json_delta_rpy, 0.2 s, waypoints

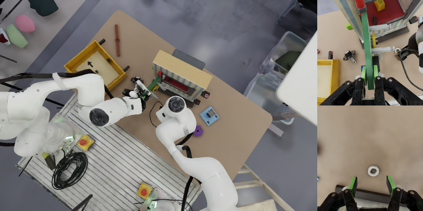R 500 -93 64, 0 0 -100, -42 91 0, 64. L 455 72 248, 51 -6 -86, -12 -99 0, 13. Camera 361 -111 1267, 11 8 -99, 59 -81 0

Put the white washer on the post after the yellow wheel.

{"right": {"position": {"x": 4.9, "y": 3.3, "z": -6.0}, "rotation": {"roll": 0.1, "pitch": -0.2, "yaw": -0.2}}, "left": {"position": {"x": 0.1, "y": 0.2, "z": 0.2}, "grip": 0.01}}
